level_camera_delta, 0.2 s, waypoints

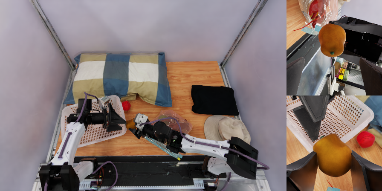R -61 791 287, -87 19 46, 44 -12 89, 51. L -114 777 284, 93 33 18, 33 -94 2, 89. Camera 985, -1 87 50, 100 1 0

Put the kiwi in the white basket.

R501502500500500499474 L500500500500500500501
